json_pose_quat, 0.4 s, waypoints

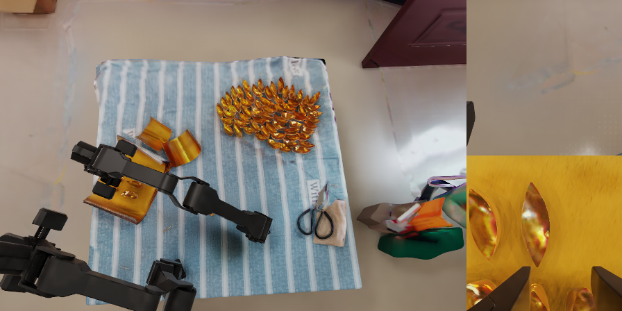R 377 186 103, 21 20 -96, 67 -74 -1, 29. L 233 398 301, 55 53 -64, 69 -72 -1, 86. Camera 13 -69 1062, 24 -12 -96, -44 -90 0
{"right": {"position": [0.377, 0.186, 0.103], "rotation": [0.057, -0.923, -0.356, -0.135], "gripper": 0.029}, "left": {"position": [0.233, 0.398, 0.301], "rotation": [0.161, -0.842, -0.337, -0.390], "gripper": 0.086}}

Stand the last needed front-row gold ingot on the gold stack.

{"right": {"position": [0.428, 0.040, 0.096], "rotation": [0.046, -0.948, -0.284, -0.133], "gripper": 0.030}}
